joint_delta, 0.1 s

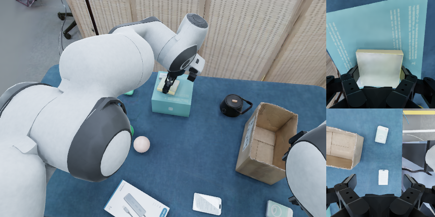R joints -1 -40 -1 -154 -1 112 45, 325 -257 311, -3 0 -100, -100 0 3, 85. L joints -13 48 -7 -75 23 119 26, 715 77 109, 4 25 -97, -98 18 0, 71. Camera 155 -2 785, 54 10 -84, 17 -99 -1

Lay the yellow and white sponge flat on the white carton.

L500487499492498495501460
